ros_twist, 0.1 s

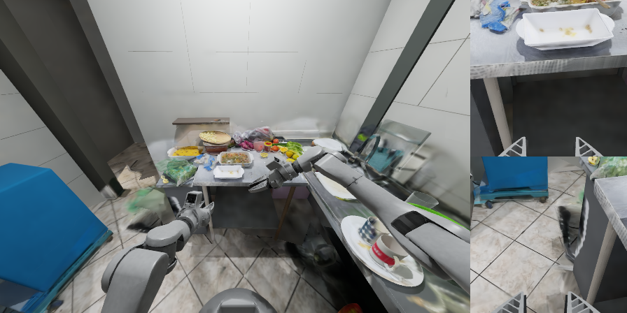R 555 -68 162, 15 73 -67, 98 -20 0, 30. L 466 154 142, 80 -11 -59, -13 -99 0, 35. Base. Camera 58 25 680, 84 -1 -54, 0 -100 0

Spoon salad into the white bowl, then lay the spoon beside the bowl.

right_twist: {linear: {x: 0.000, y: 0.000, z: 0.000}, angular: {x: 0.00, y: 0.00, z: 0.00}}
right_gripper: {position: 0.030}
left_twist: {linear: {x: 0.000, y: 0.000, z: 0.000}, angular: {x: 0.00, y: 0.00, z: 0.00}}
left_gripper: {position: 0.036}
cmd_vel: {linear: {x: 0.037, y: -0.017}, angular: {z: 0.00}}
